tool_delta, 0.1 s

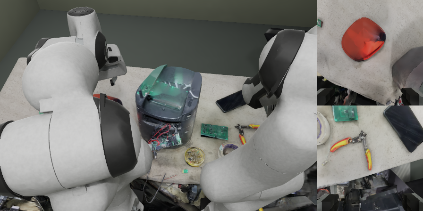R 437 787 663, 25 97 4, 25 -11 96, 77. L -206 668 648, 1 100 -1, 94 0 33, 78. Camera 971, 0 77 64, 100 0 0

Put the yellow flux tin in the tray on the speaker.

R452491490502505502501 L500500500
